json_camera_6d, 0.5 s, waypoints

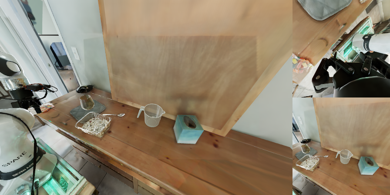R -676 111 555, 17 95 26, 37 18 -91, 88. Camera 536, 5 -82 -57
{"arm": {"position": [-0.676, 0.111, 0.555], "rotation": [0.912, -0.253, 0.322, 0.372, 0.179, -0.911], "gripper": 0.088}}

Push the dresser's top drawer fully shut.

{"arm": {"position": [-0.679, 0.107, 0.556], "rotation": [0.911, -0.222, 0.348, 0.386, 0.162, -0.908], "gripper": 0.087}}
